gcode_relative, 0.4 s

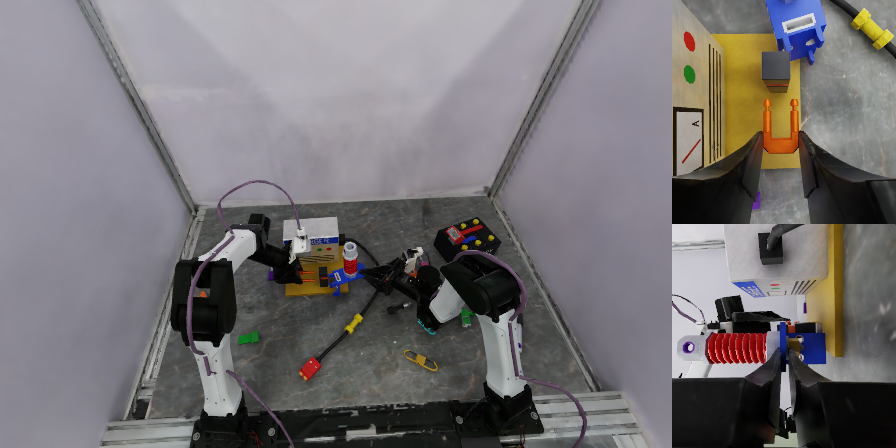R 383 -36 82, 66 75 -6, -5 -3 -100, 6. L 387 160 81, 1 -78 -63, -100 -2 1, 38. Camera -123 67 893, 65 -2 -76, -5 -100 -2

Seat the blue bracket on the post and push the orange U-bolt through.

T1 G91 G1 X5.5 Y-4.1 Z10.4 A-0.4 B0.1 C3.7 S0.0
T2 G91 G1 X-0.7 Y-0.6 Z0.4 A0.1 B0.1 C0.0 S0.0
